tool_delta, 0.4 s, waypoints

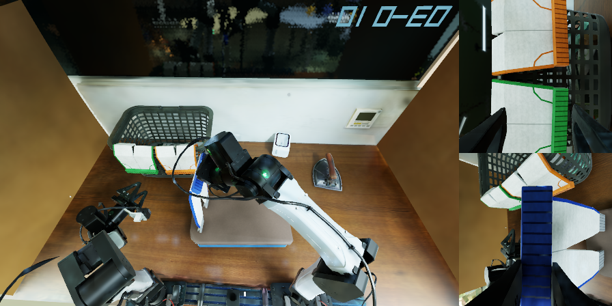R -86 477 328, -59 65 48, 69 71 -12, 27. L -354 661 382, 47 3 88, 1 100 -4, 58. Camera 862, -1 76 65, 100 2 0

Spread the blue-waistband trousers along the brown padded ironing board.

R486504509499493488473 L500500500500500500500
